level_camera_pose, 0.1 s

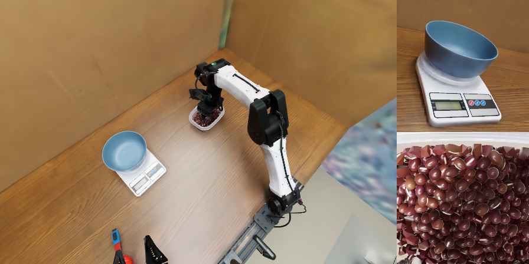R 49 683 446, -9 99 -9, 60 13 79, 45. L -166 584 -46, -37 9 92, 86 -35 38, 89. Camera 766, 1 88 47, 100 -1 0
R512671361491599491560513579045 L459646239463509592586465538089

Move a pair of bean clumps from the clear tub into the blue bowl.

R510673360488599488559517579045
